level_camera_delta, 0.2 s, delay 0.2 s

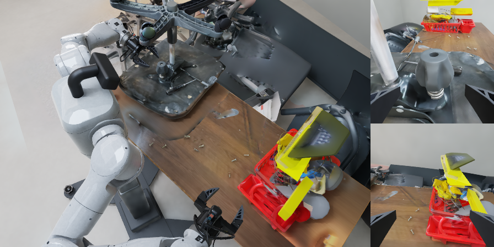R 142 884 265, 60 29 74, 78 -2 -63, 90. L -172 1046 1064, 77 37 -51, -55 0 -83, 90. Camera 1216, 0 84 54, 100 0 0

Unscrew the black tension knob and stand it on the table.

R500500500500500500499 L541519471501501500495
